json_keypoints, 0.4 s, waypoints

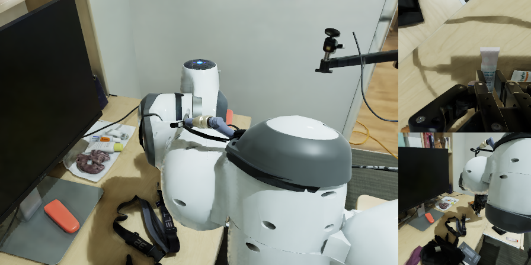R 538 -235 68, -1 0 -100, 53 85 -1, 17. Camera 284 386 779, 29 -71 -64, -92 -38 0
{"arm": {"points": [539.0, -234.6, 187.9, 527.9, -250.3, 68.0, 547.7, -219.1, 67.8]}}

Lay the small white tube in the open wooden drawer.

{"arm": {"points": [514.5, -237.0, 216.2, 505.8, -243.2, 96.3, 521.7, -231.2, 96.2]}}
